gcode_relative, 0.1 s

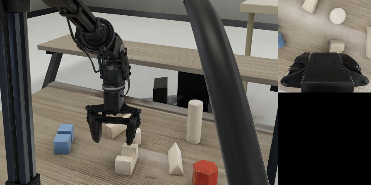R 281 69 58, -1 -1 -100, 32 -95 0, 51. Camera -190 -231 378, 82 43 -39, 46 -89 0

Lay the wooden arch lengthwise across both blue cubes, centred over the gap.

G91 G1 X0.6 Y-3.0 Z-0.9 A0.0 B0.0 C0.0 S51.5
